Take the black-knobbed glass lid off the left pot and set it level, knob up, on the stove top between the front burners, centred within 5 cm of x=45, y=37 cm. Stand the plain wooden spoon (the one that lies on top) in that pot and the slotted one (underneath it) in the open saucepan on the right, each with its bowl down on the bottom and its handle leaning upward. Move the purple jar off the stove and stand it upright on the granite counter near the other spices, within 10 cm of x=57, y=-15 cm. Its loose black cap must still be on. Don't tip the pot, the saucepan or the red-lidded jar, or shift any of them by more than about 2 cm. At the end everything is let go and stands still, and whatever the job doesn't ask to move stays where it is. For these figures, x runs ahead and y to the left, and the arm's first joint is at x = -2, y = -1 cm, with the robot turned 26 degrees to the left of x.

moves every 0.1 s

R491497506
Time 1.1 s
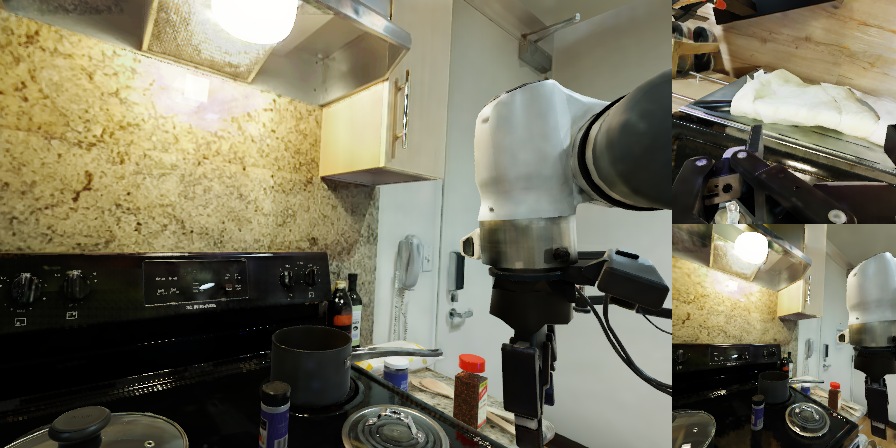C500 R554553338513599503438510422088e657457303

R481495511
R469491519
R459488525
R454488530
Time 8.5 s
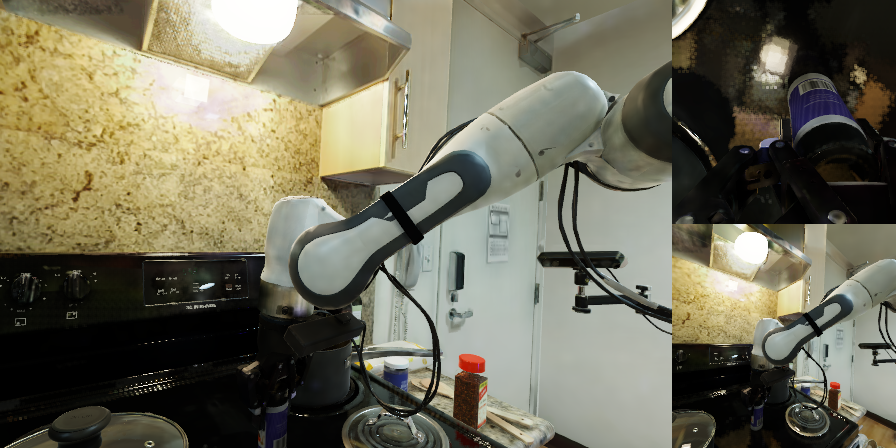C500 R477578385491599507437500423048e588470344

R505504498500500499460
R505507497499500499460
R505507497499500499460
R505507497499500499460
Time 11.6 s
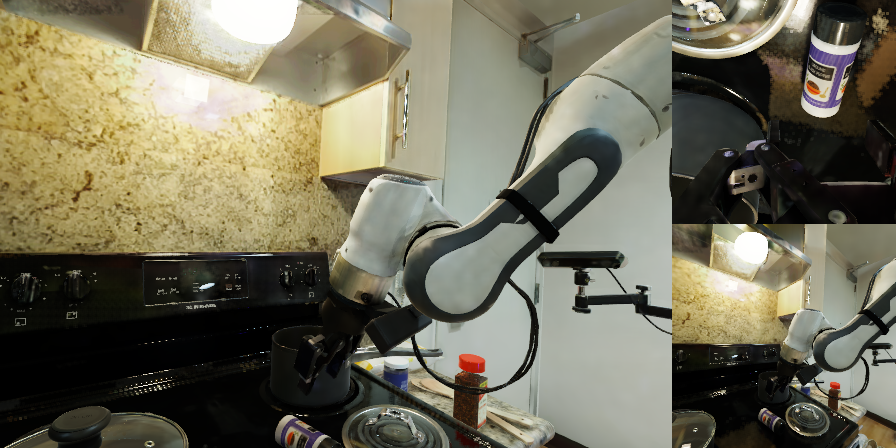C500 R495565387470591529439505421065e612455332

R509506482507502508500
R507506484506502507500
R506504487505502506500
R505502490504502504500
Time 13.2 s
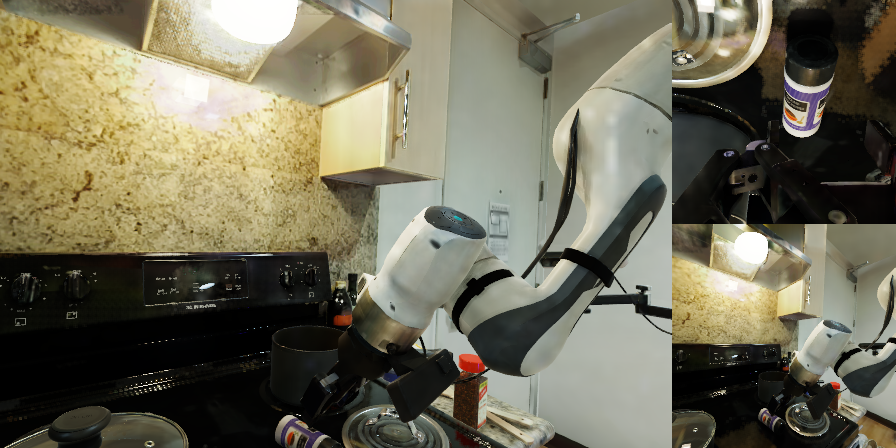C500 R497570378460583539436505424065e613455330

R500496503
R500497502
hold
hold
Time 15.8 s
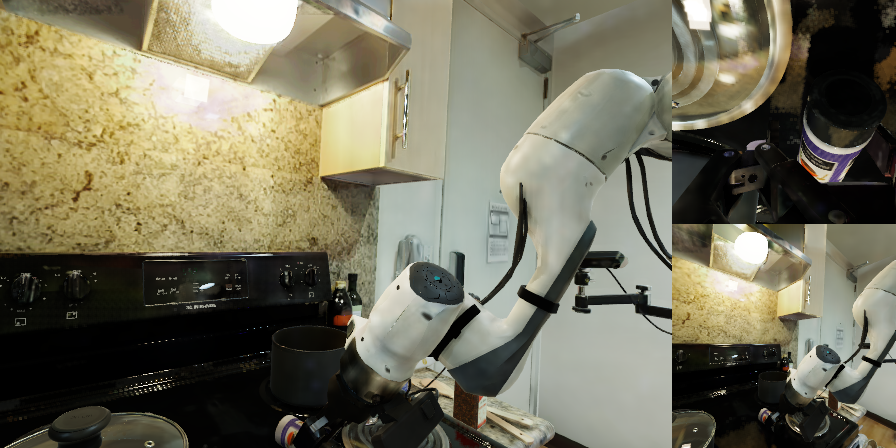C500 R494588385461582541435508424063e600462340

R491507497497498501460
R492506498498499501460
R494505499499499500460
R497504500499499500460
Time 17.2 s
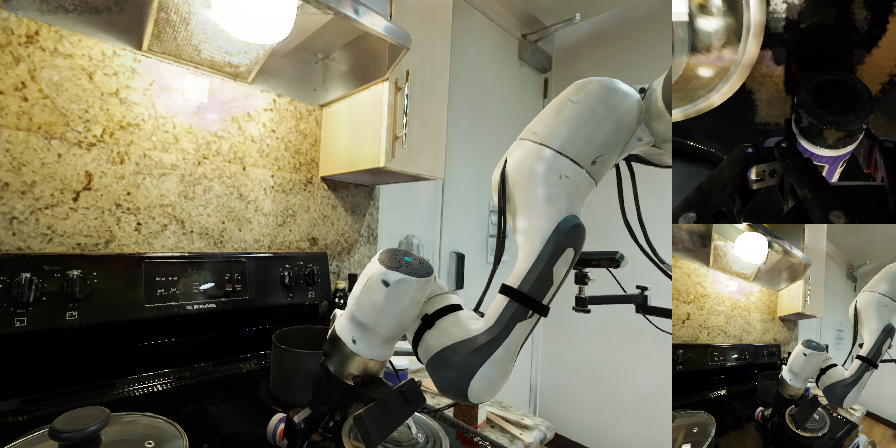C500 R490587385465588531436502423045e599462342

R513456499490506487490
R514441500489510486490
R514432501488512486490
R514431501487514486490
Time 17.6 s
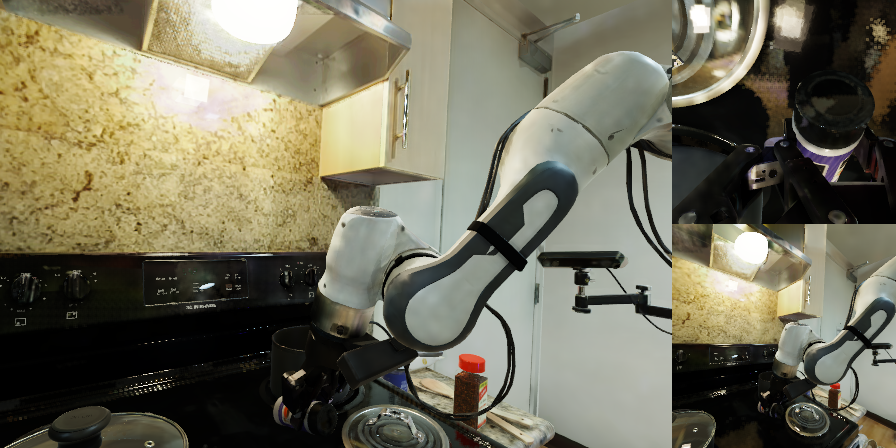C500 R491578386478595523430501429045e603460340

R515439502485515486490
R516448502484517487490
R516458503483517488490
R515464503483518489490
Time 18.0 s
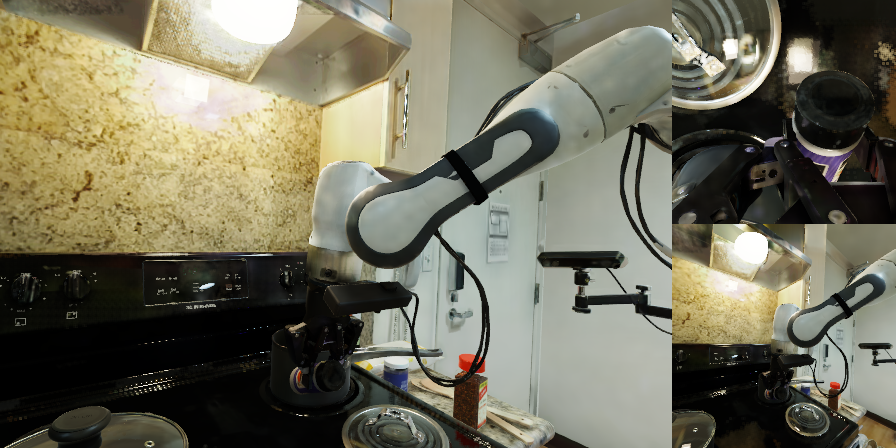C500 R496563389494599510417501444045e605459340

R513469503482519490490
R512472504481520491490
R512474504481521492490
R512475504481522492490
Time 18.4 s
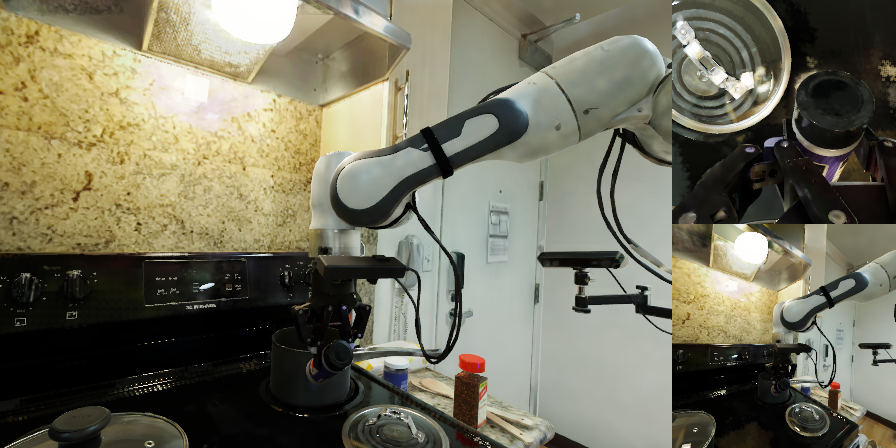C500 R500559392503600493408500461045e603462344

R512475504481522493490
R512475503480522494490
R512475502480522495490
R512474502479521496490
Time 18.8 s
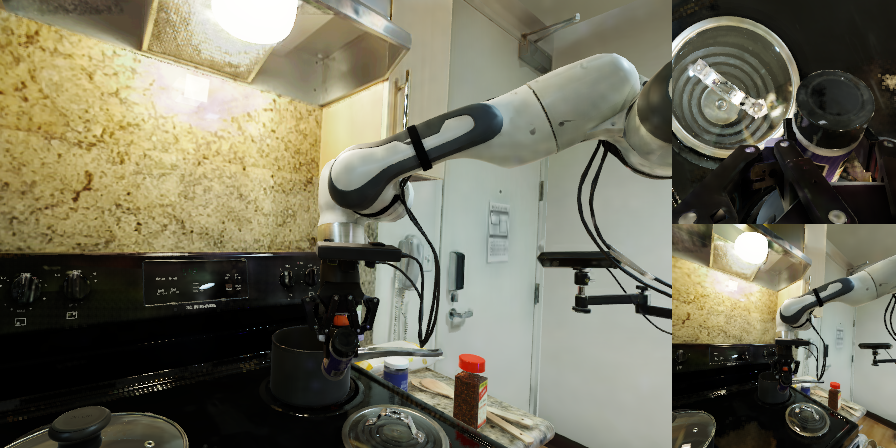C500 R505556396504597474402499482045e602465351

R512473502479521497490
R512473502479521498490
R513472503479521499490
R514471503479521499490
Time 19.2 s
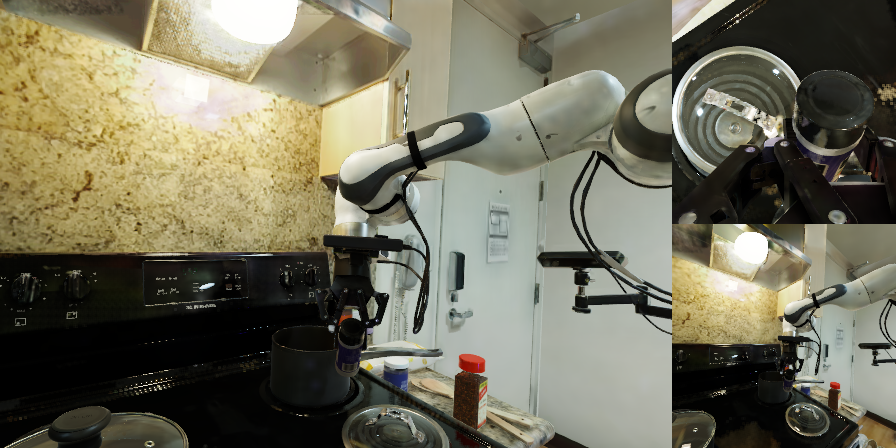C500 R509554400497590457400498503045e602467356

R515470504479521500490
R515470505479521501490
R517469506479521503490
R518469508480521504490
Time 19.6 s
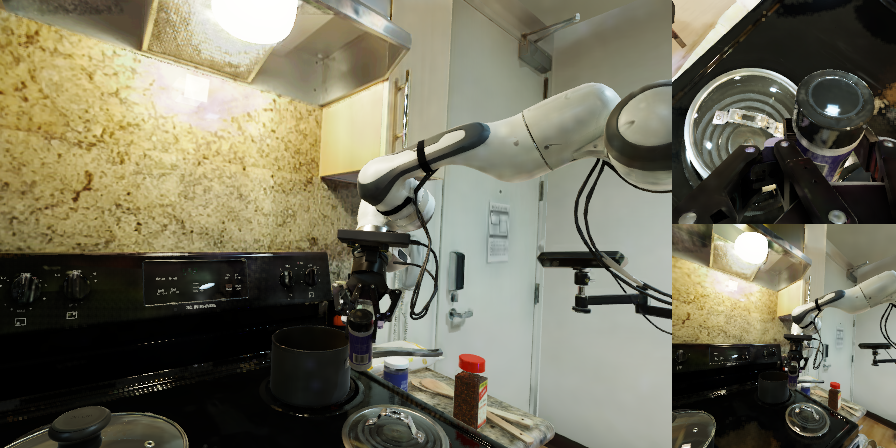C500 R514551406484581443403498525045e606468361

R522469510480521505490
R525469511481521505490
R528471513482519505490
R529472514484517505490
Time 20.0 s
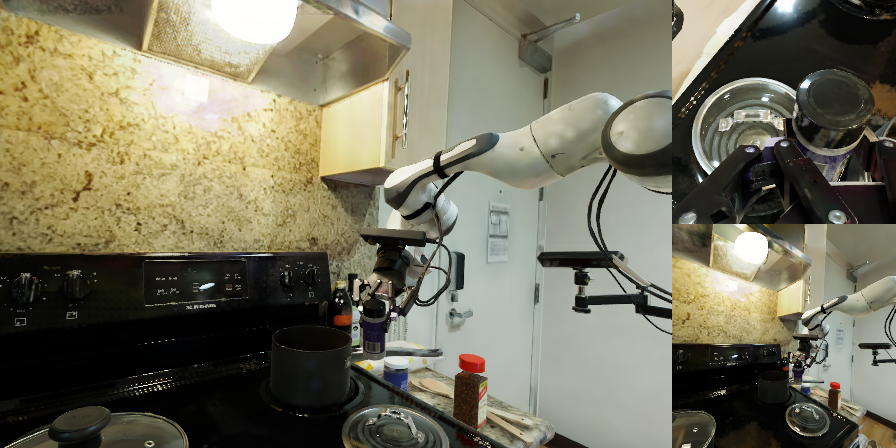C500 R521549415466570437411498545045e611468364

R530473515487513504490
R529473516490511504490
R528474517492508503490
R527475519493506503490
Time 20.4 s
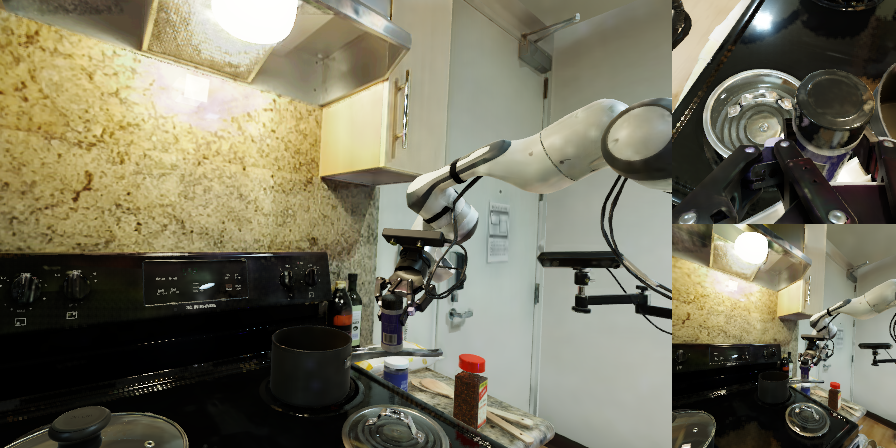C500 R530548423458565437417499555045e615468366

R527475520494505503490
R526474523494505504490
R525474526494504504490
R525474527495504505490
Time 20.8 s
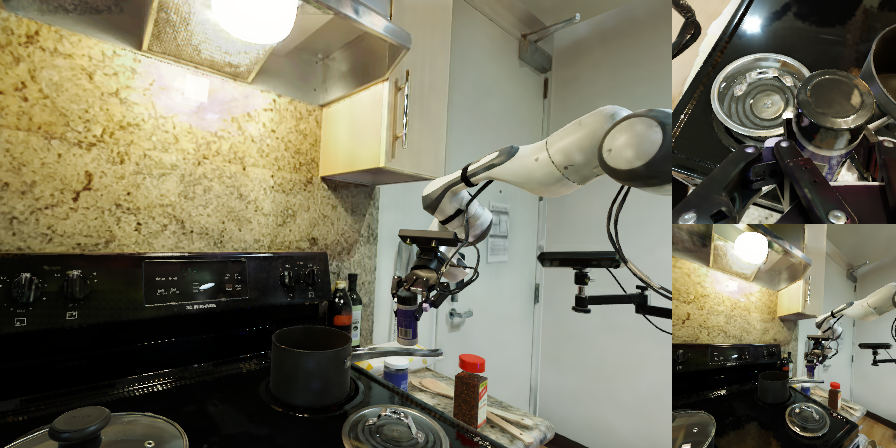C500 R540547432453564439421500561045e618470369

R525474528495504505490
R525474528495503505490
R525474528495503505490
R524474529495503506490
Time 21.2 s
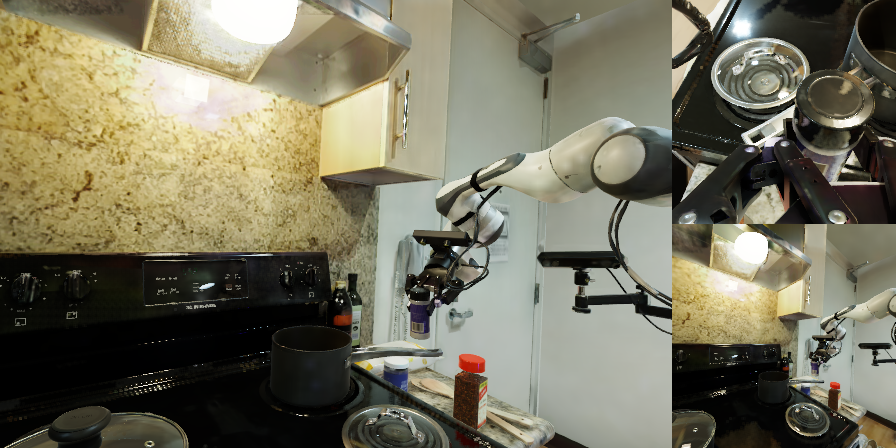C500 R549547443449562441425500566045e621473374

R524479529495503506490
R523483529495503506490
R520493526496503505490
R516501523496502505490
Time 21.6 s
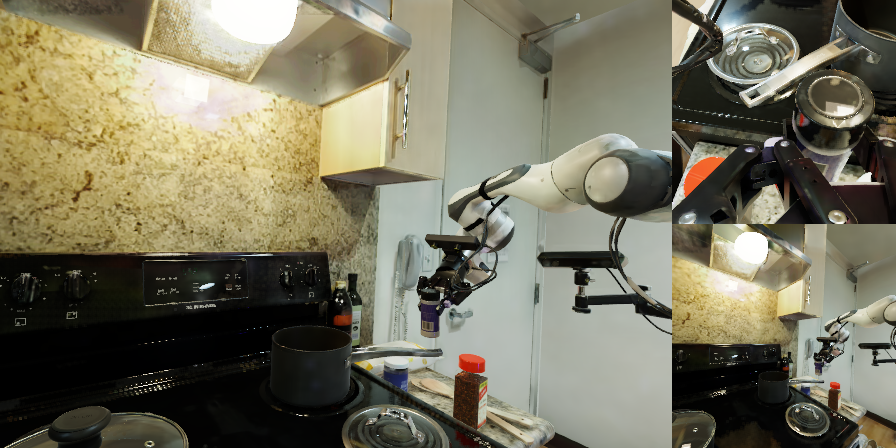C500 R559550455444560443429500571045e624480381

R510510515496501505490
R504516509497500505490
R498520504497499505490
R494522502498499504490
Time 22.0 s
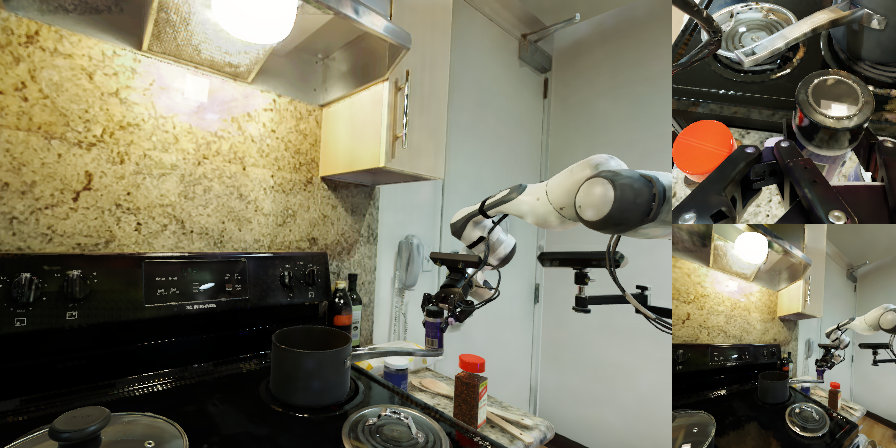C500 R562562458442558442430502571045e625486387

R492523502500500504490
R491523501500500504490
R491523500500500503490
R492521498500500503490
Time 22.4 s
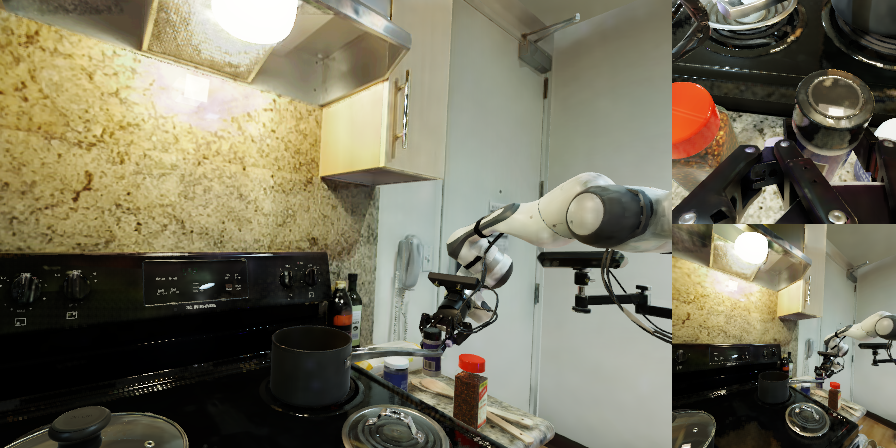C500 R562574459442557442430502572045e624492390

R493511498500499503490
R494506498501499503490
R495502498
R495499499
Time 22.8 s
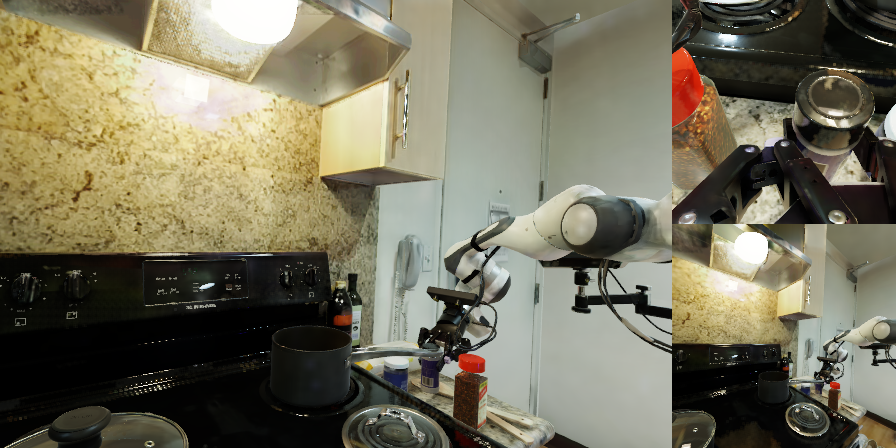C500 R561584459442557442430501571045e624496392

R495497498
R495494498
R495492498
R495490498
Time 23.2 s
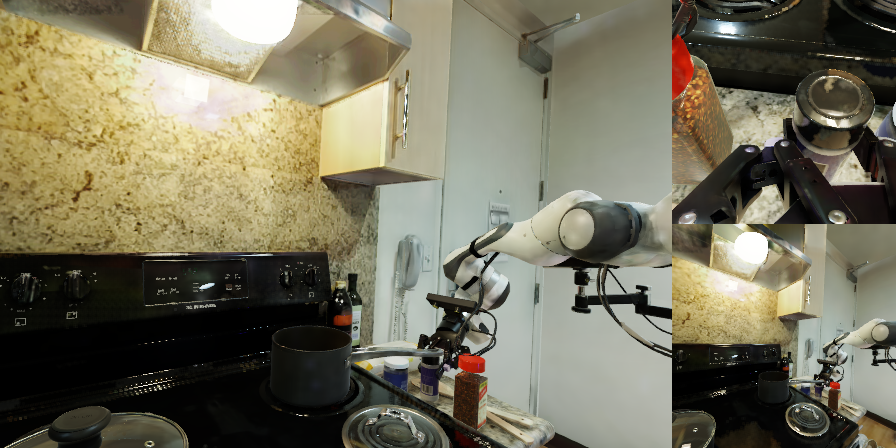C500 R561588459442557442430501571045e623498393

R496490499
R496490499
R496490499
R496488499
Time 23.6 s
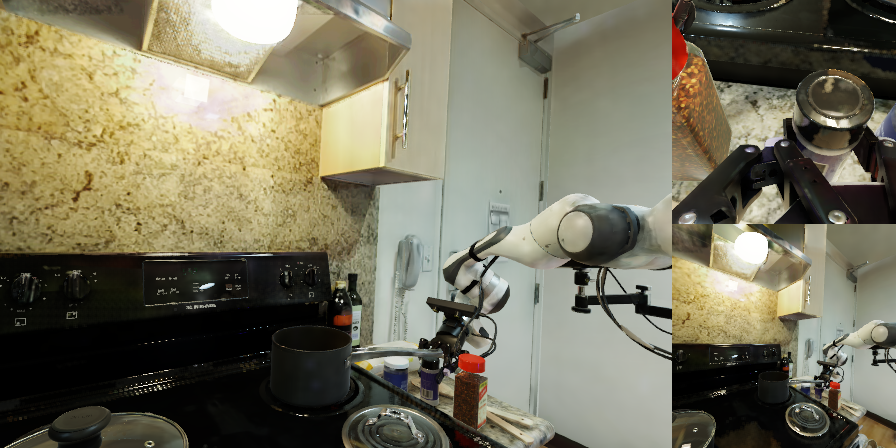C500 R561591459441557442430501571045e623499394

R495485499
R495483499
R495483499
R496483499
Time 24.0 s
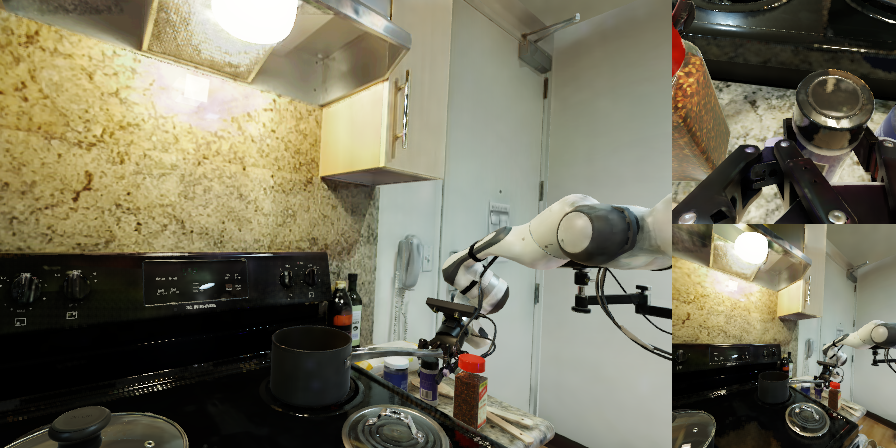C500 R561591459442557442430500571045e623499394

R497484499
R499486498
R500490497
R501494495
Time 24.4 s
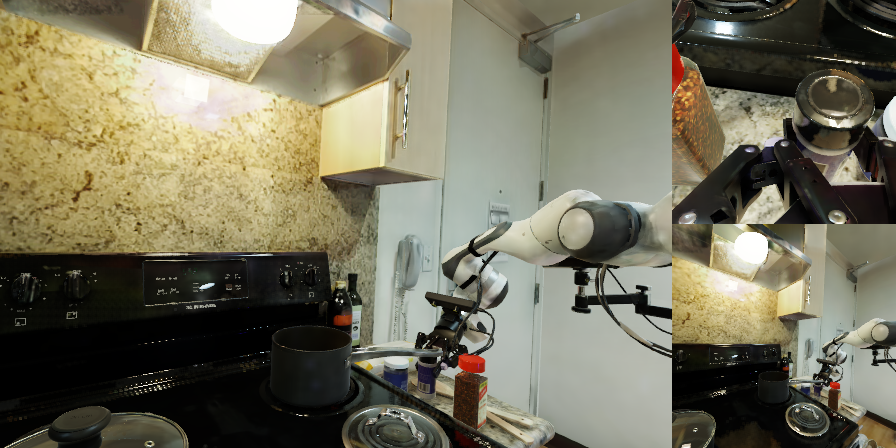C500 R560587459441557443429498571045e623498393

R502498495
R502501496
R501502497
R500501498
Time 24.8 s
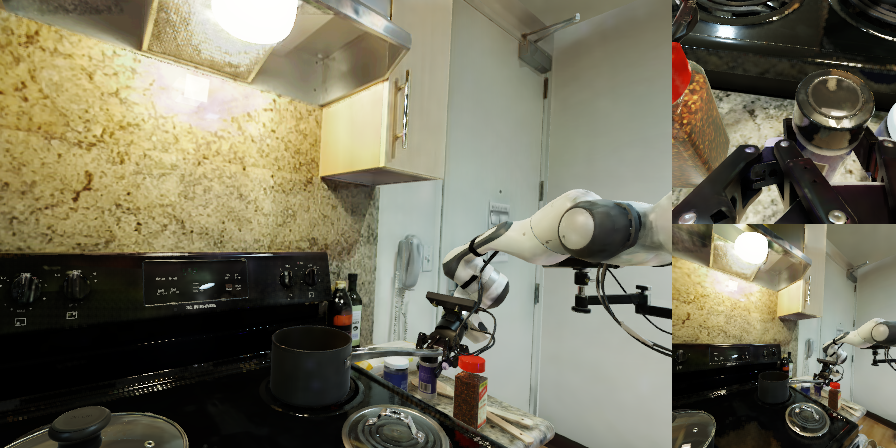C500 R560587459441556442429499571045e623497393

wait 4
R500503500
R500506500
R500508500
R500510501
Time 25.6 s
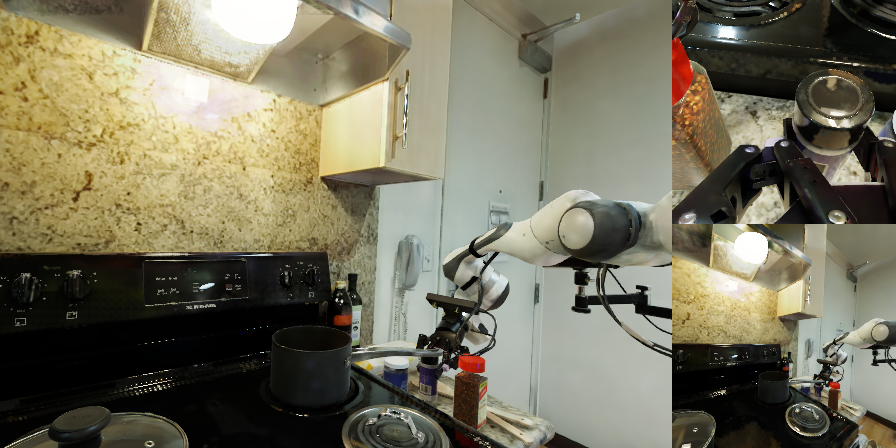C500 R560588458441555441429500571045e623497393

R500511502
R499511503
R499512504
R499512505
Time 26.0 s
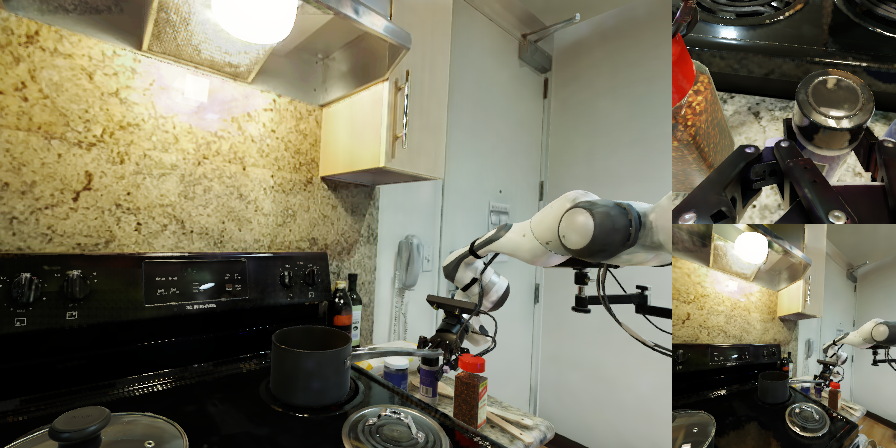C500 R560589457441555441429501571045e623497393

R499512506
R499512506
R499513506
R499513506
R499513507
R498514507
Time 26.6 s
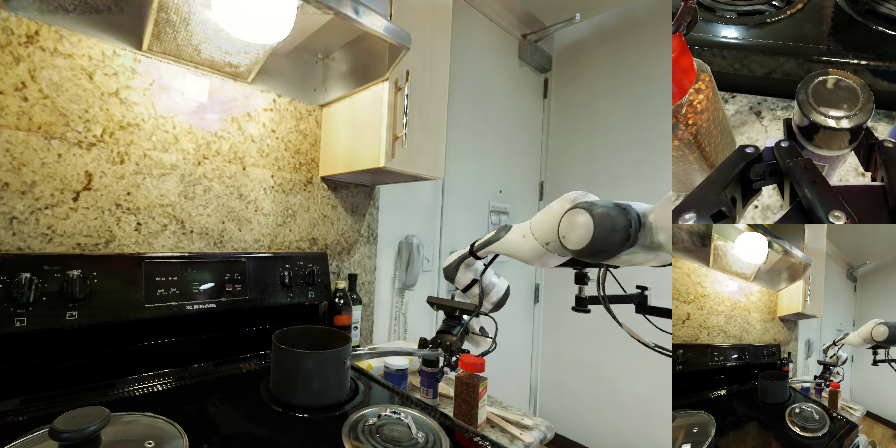C500 R560589456441555441429501571045e623498393

R498513507
R498512508
R498512508
R498511508
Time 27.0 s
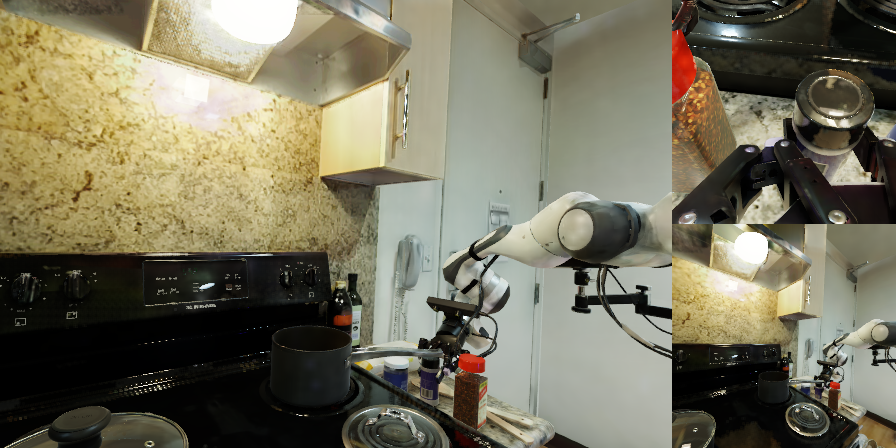C500 R560590456441555441429501571045e623498393

R498511508
R498510507
R498507506
R500500500500500500490
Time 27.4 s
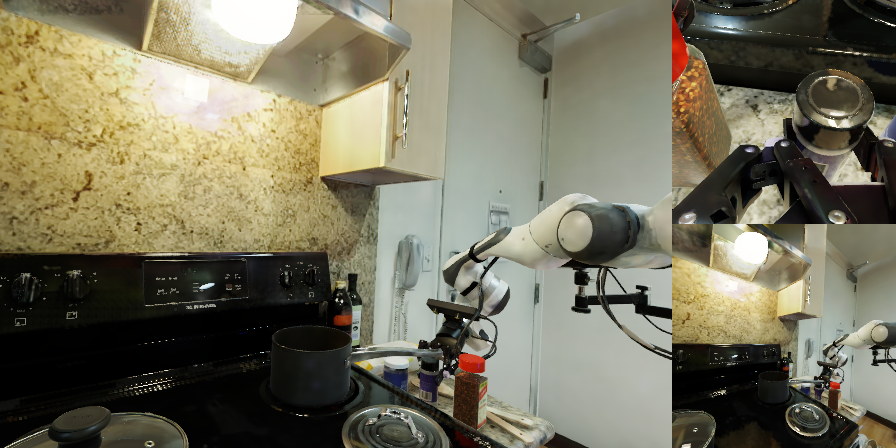C500 R560592457441555442430500571045e623499393

hold
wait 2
R500500500500500500522
R500500500500500500522
R500500500500500500522
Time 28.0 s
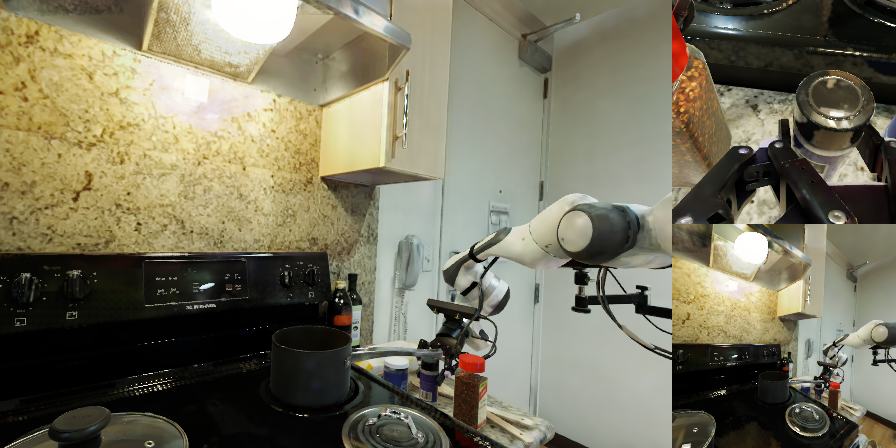C500 R560592457441555442430500571056e623499393

R500500500500500500515
R500500500500500500506
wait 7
R500489500
R501478500
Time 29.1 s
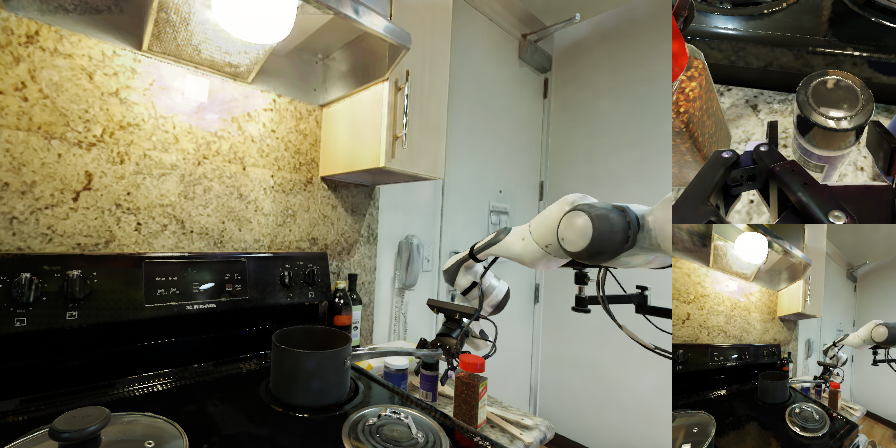C500 R560591457441555442430499571066e623498393

R501457501
R502438499
R503421498
R504413496
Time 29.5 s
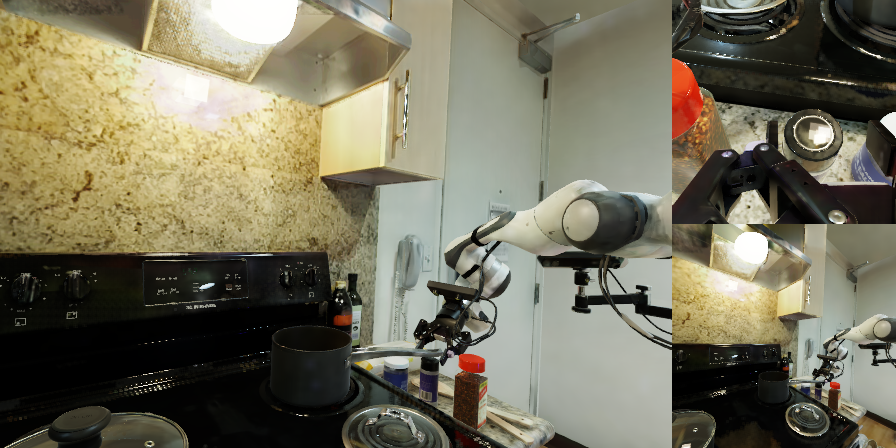C500 R560577459441556443429497571066e623493390

R504412494
R503415491
R496430482498499498521
R489444473499497497521
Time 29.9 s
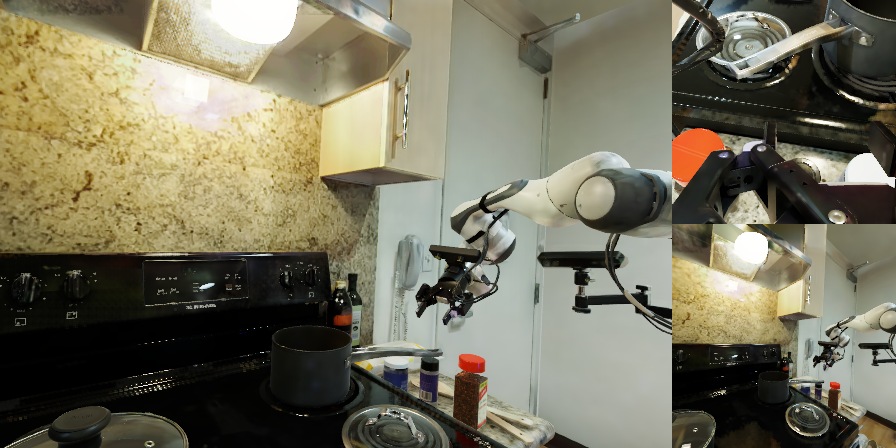C500 R560555459441557443429497571069e625485386

R482464463500495496518
R478479455501494494508
R477490449501494493500
R478497448503494492500
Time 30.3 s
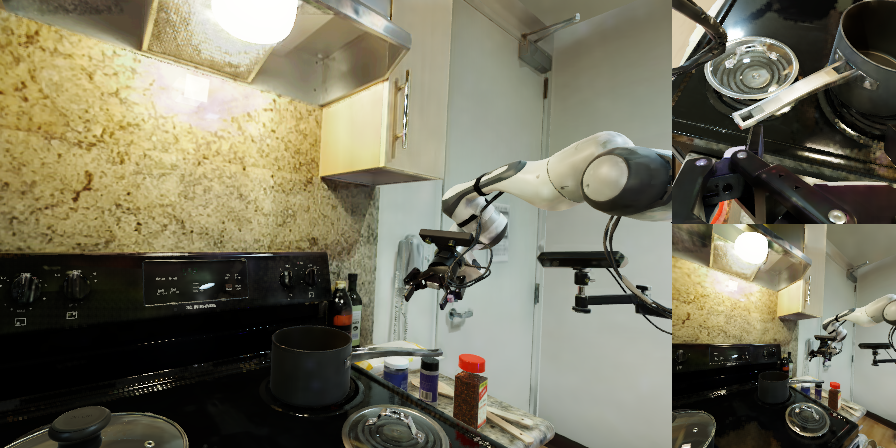C500 R551545449445559440425496566087e622478379

R480499449504495491500
R482499450505495491500
R483499450506495491500
R483499451506495492500
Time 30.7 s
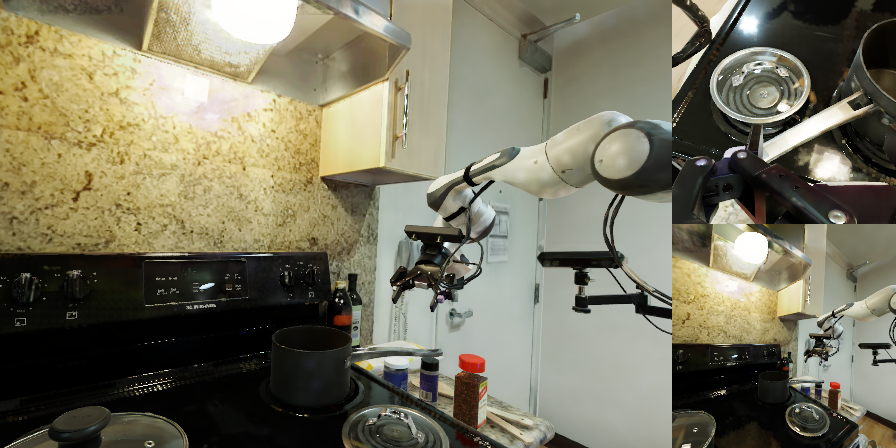C500 R543544438452563439421497561087e618472372

R483499451507495492500
R483499452507494492500
R483500453507493492500
R482500454508493492500
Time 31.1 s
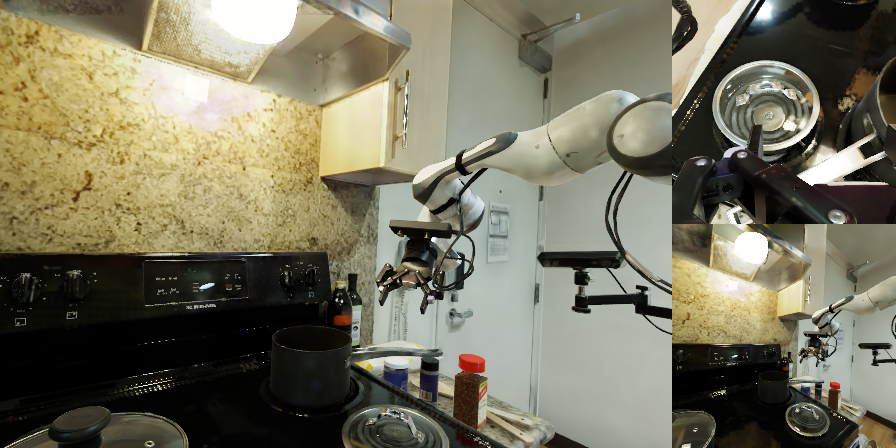C500 R533543424460569440415497553087e616467364

R482500455508492492500
R481500456509491492500
R481499458509490492500
R481499459510489493500
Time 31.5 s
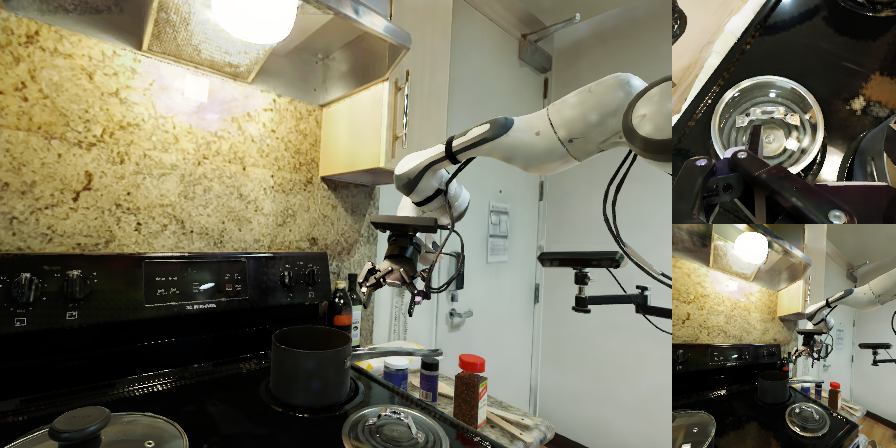C500 R525542414468574441411498545087e613464358

R480499461510489493500
R480499462510488493500
R479499463511487494500
R478498465511486494500
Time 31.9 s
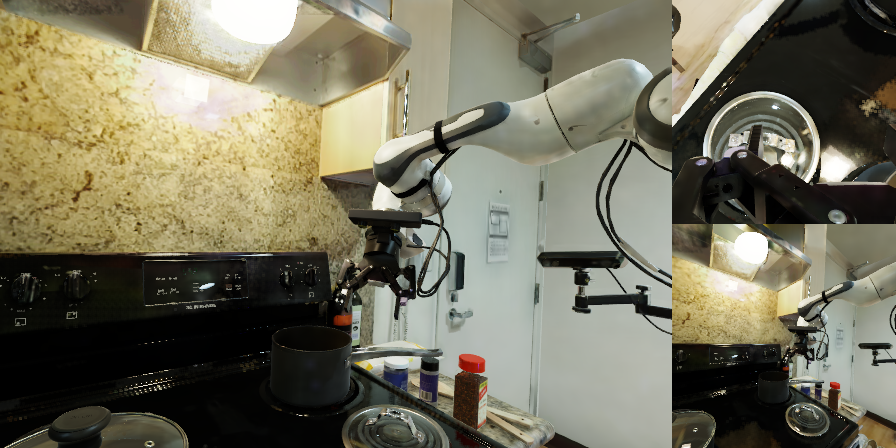C500 R515542400481580444405498530087e609463354

R476497467512485495500
R475495469512485495500
R473495471513484496500
R471495472513483497500
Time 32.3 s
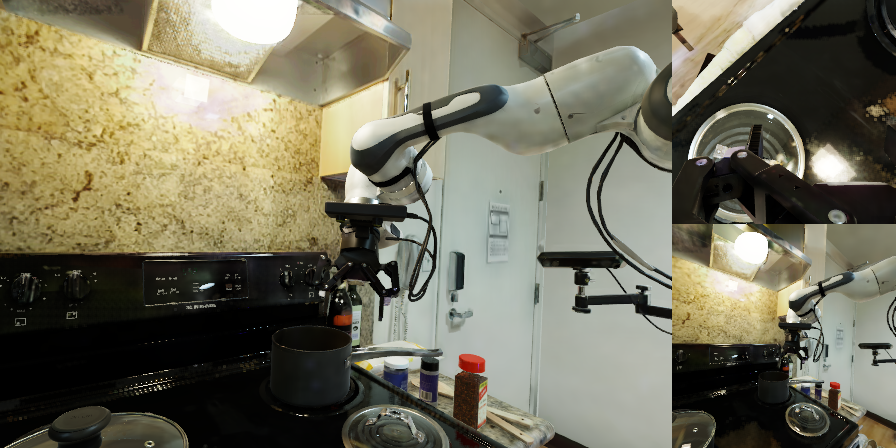C500 R507540389492586450401498513087e605463350

R469496473513482497500
R468497474513482498500
R466498475512481499500
R465498476512481499500
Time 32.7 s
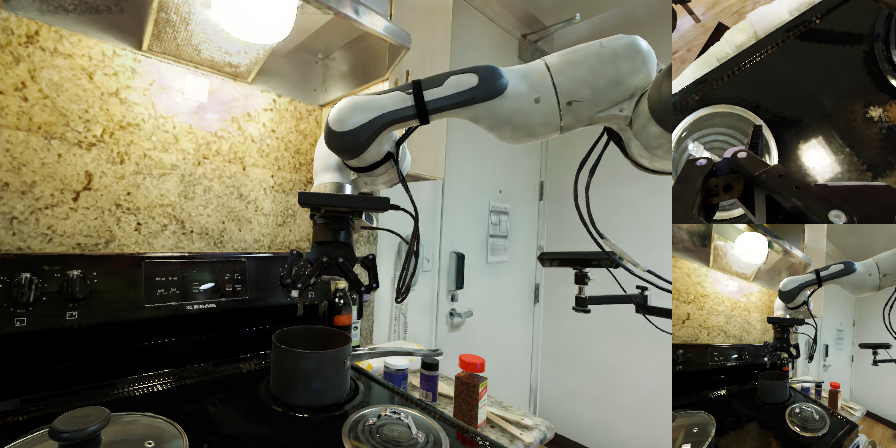C500 R497538378501592461400499494087e601464347

R464498477512480500500
R464498477511480501500
R465498477511479502500
R465498477511479502500
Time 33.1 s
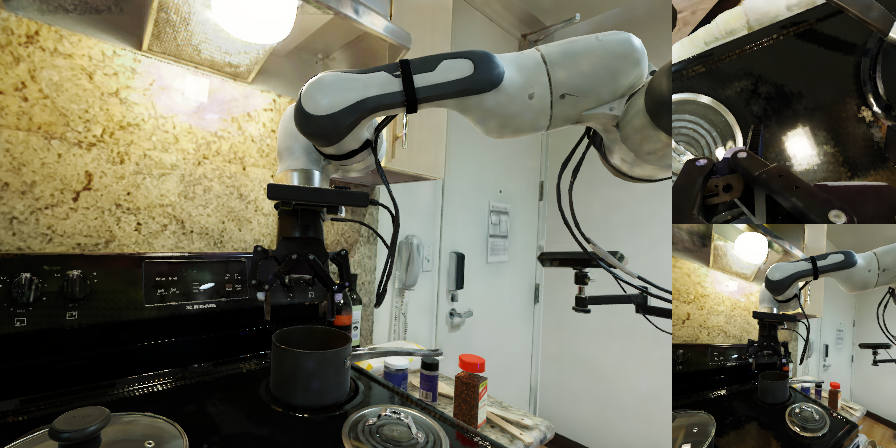C500 R487537369506596472403499474087e594466345

R464497477511479503500
R463497476511479503500
R462497476511479504500
R462497476510479504500
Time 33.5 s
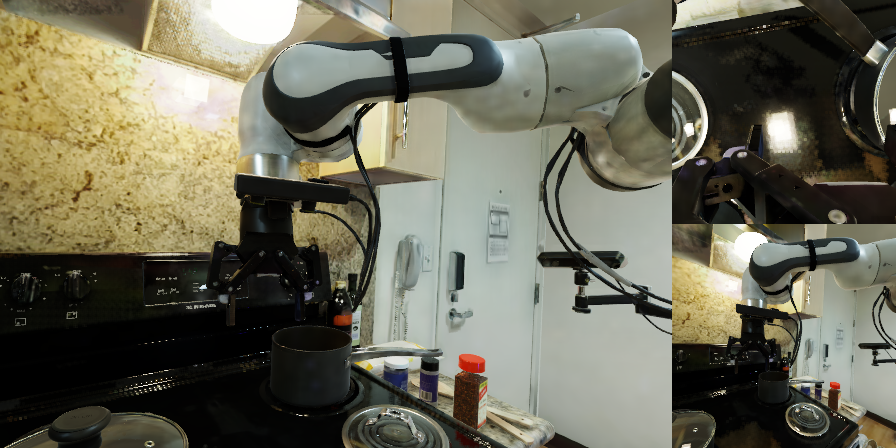C500 R478536360508598482410499457087e589469343

R461497476510479505500
R461497476510479506500
R460496475510479506500
R460496475509478507500
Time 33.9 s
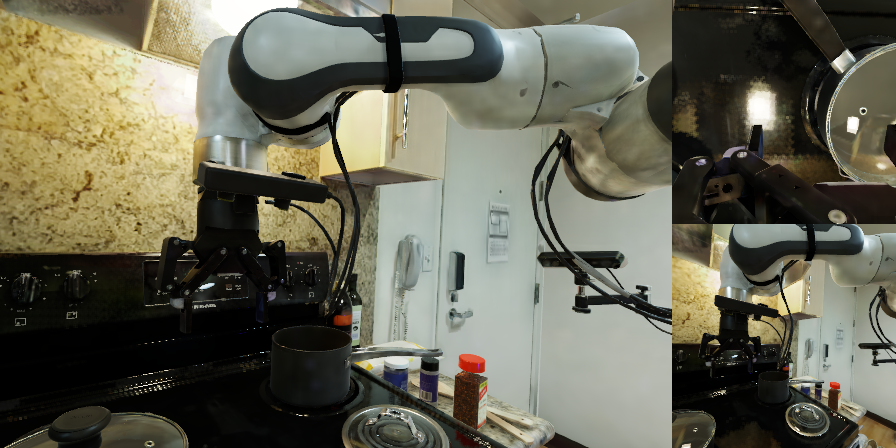C500 R466535350504600493422499437087e583473339

R459496474509478507500
R461496477508480507500
R470498485507485505500
R473498488506487505500
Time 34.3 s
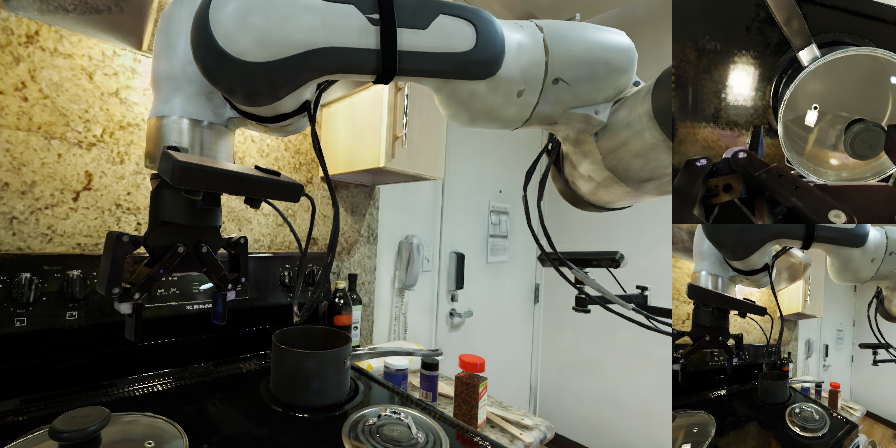C500 R457533341498600500435499424087e578476335

R476498491505488505500
R477498491505489505500
R481498493504491504500
R483499494504492503500
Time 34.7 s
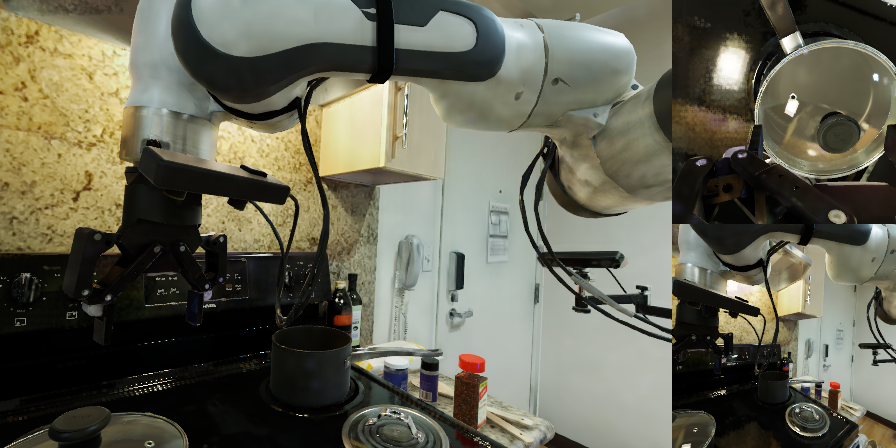C500 R452533337494600503442499419087e576477334

R485499496503493502500
R486499497503493502500
R486499497503494502500
R488500498503494502500
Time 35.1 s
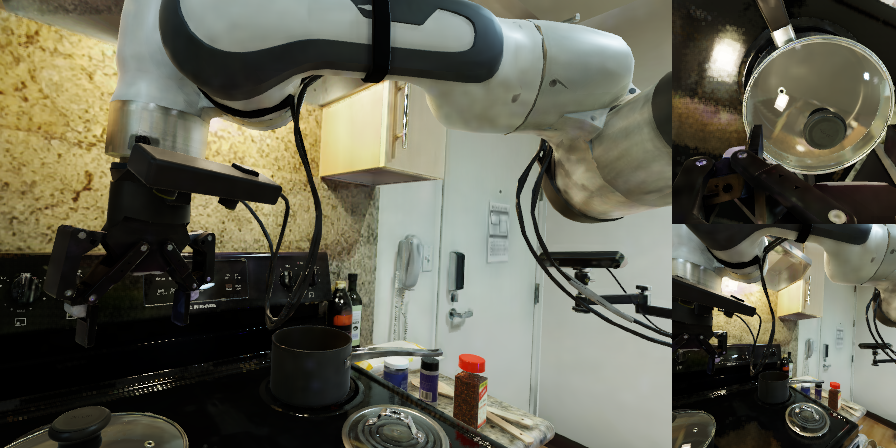C500 R450532335492600503446498416087e574479333

R489500498503495502500
R489500499503495502500
R490499499503496502500
R491499500503496502500
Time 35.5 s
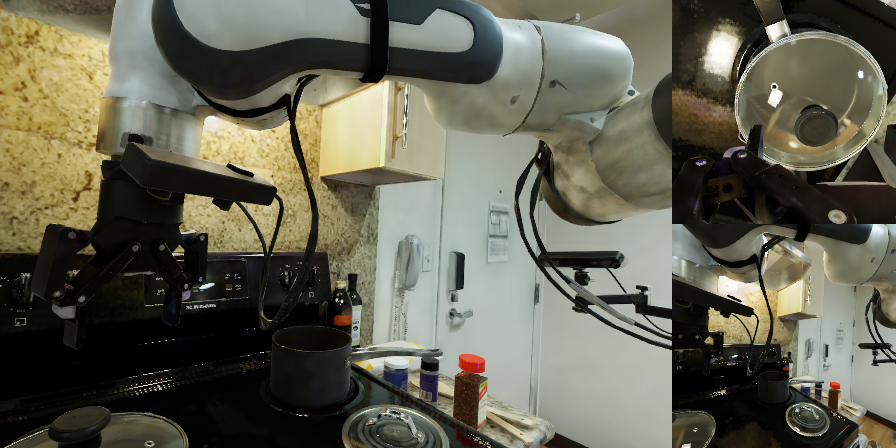C500 R448532334491600503449498414087e574479332

R493500502503497501500
R494500503503498501500
R494500503503498501500
R495500503503498501500
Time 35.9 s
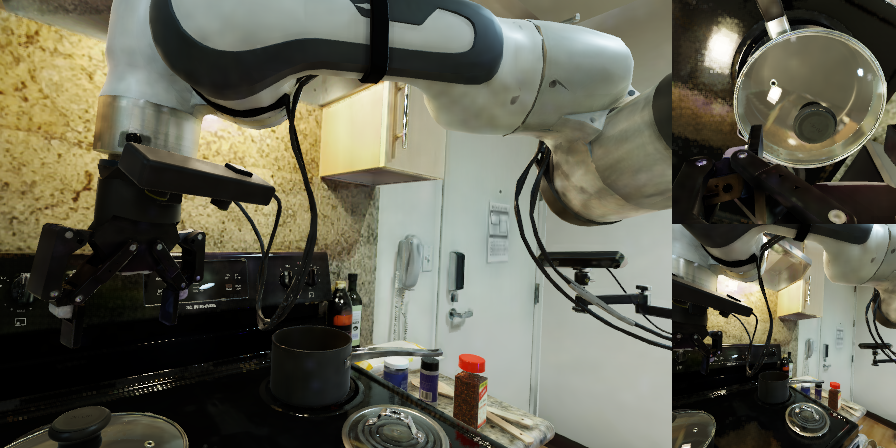C500 R447532334490599504450499414087e573480332

R495501502
R497501501
R498500501
hold
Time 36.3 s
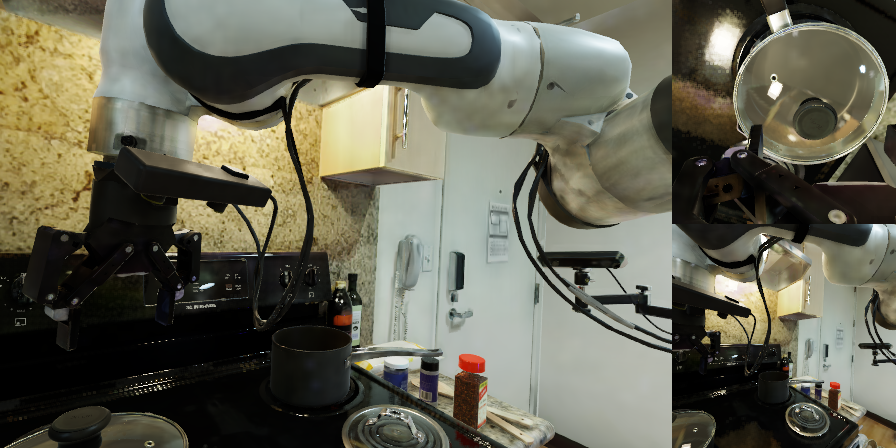C500 R446532334489599506451500413087e573481332

hold
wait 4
R496510500501500501500
R490519501501500503500
R484531502503500505500
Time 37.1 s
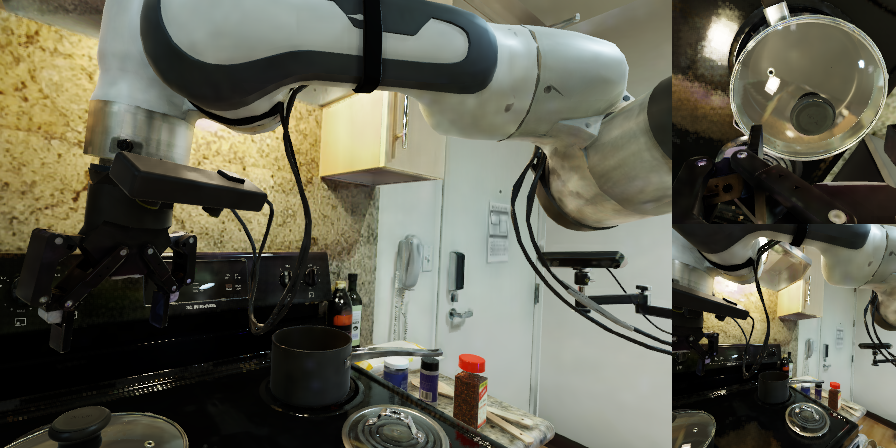C500 R445533335488599506451500413087e572481332

R482540504504501506500
R484543505504501505500
R488541506503502504500
R493532507502503503500
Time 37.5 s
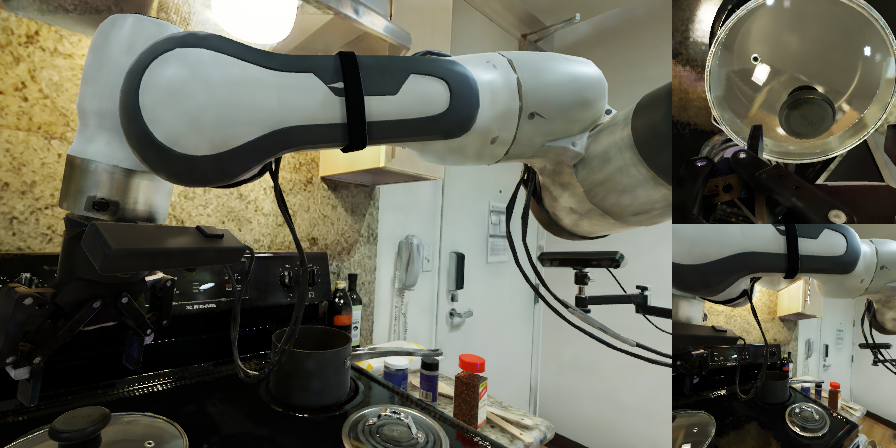C500 R437546335482598509453499412087e570484333

R497526507502503502500
R500521506502504501500
R501518506502504501500
R502516505501503500500
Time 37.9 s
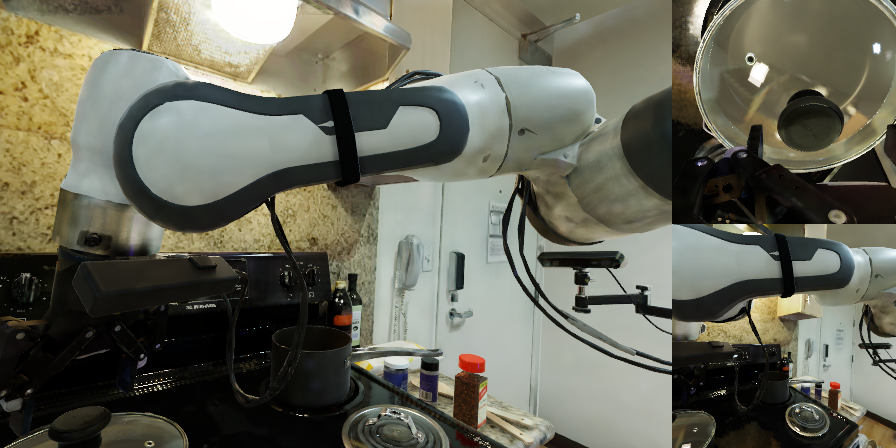C500 R436552336481598509453499412087e569486333

R502515505501503500500
R502511505501503500500
R502510505501503501500
R502510504501503501500
